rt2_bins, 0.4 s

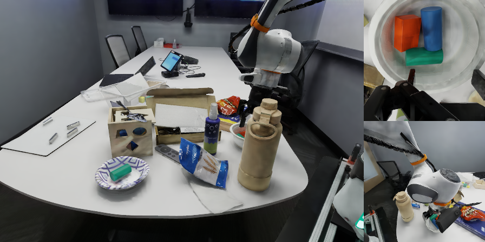R 367 -126 80, 2 21 -98, -98 22 3, 76. Camera 78 566 448, 61 -67 -43, -73 -68 2

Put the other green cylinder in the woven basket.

0 129 128 128 128 127 128 32
